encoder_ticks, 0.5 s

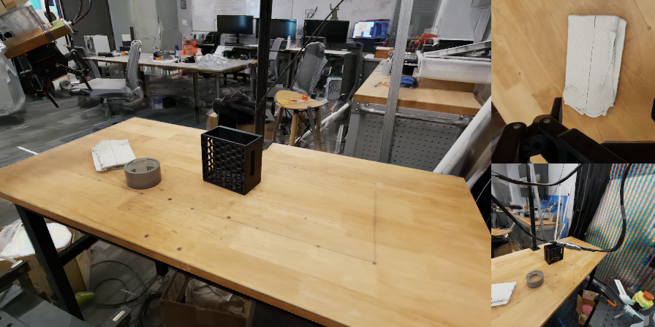R joints 8 23 36 -107 -43 125 7, 539 369 189, 31 -19 -93, -80 48 -36, 88. Camera 49 -367 393, 81 38 -45, 44 -90 2
2138,2313,2460,831,1556,3466,2133,88

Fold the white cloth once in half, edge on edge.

2138,2308,2457,826,1555,3470,2134,88
